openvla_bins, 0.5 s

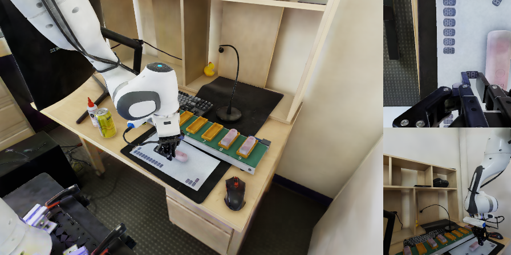R -76 103 780, 2 76 65, 57 -54 62, 16. Camera 632, -1 -77 -64

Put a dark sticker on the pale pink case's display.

148 122 137 128 128 128 0
